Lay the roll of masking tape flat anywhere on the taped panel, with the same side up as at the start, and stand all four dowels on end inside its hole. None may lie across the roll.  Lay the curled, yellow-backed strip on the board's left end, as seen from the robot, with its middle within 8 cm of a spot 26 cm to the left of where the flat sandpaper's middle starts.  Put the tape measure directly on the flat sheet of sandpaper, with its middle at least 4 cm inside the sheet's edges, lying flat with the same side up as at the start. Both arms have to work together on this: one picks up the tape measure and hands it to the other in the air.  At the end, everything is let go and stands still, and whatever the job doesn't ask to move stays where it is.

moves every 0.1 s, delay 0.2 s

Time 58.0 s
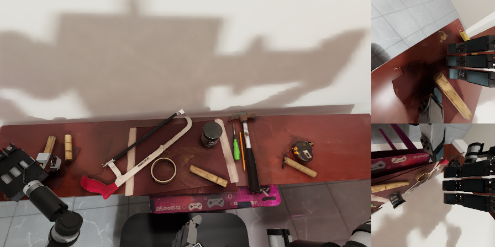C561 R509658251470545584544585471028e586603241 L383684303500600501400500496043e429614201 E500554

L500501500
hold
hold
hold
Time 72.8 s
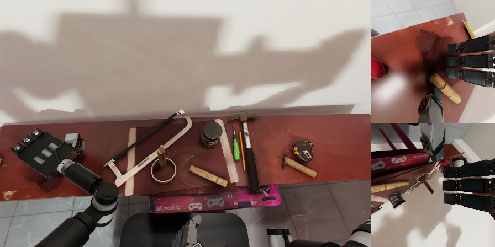C561 R509658251470545584544585471028e586603241 L400682315500600500401500484044e426613226 E500554

hold
hold
hold
hold
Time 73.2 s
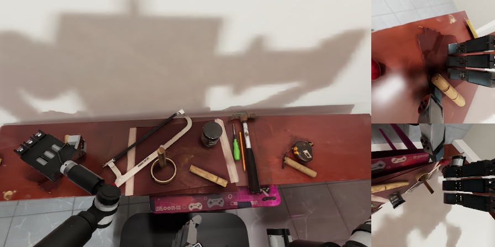C561 R509658251470545584544585471028e586603241 L400684315499600500401499484044e428612229 E500554

L501501499e500500500
L501503499e502499502
L501503499e503499503
Le502499502
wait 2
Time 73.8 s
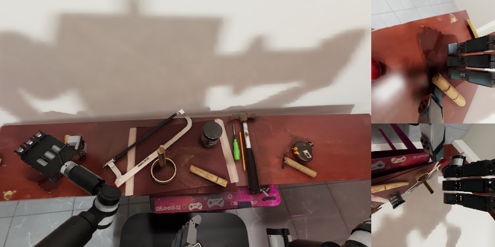C561 R509658251470545584544585471028e586603242 L400684315500600501401500484044e428611229 E500554

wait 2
L500501500500500500492
L500500500500500500492
L501501499499500500484
L500500499499500500484
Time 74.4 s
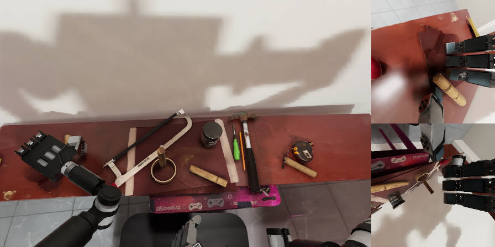C561 R509658251470545584544585471028e586603242 L401684315500600501401500484035e428611229 E500554

L500500500500500500490
L500500500500500500488
hold
L500500500500500500496
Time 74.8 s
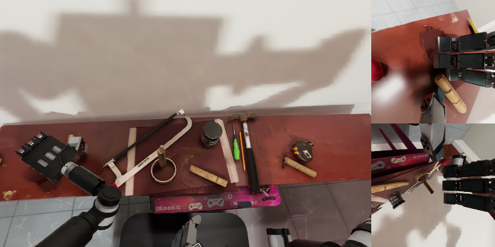C561 R509658251470545584544585471028e586603242 L401685314500600500401500484003e428611229 E500554

hold
hold
hold
hold
